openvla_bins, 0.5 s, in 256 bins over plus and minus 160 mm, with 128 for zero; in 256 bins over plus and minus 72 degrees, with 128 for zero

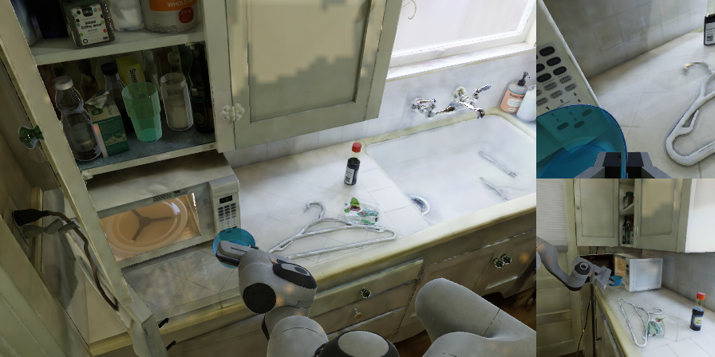R -41 199 1151, -8 -20 98, 95 28 14, 3. Camera 1033, 0 -74 -67

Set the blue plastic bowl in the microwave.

16 128 108 131 113 112 0
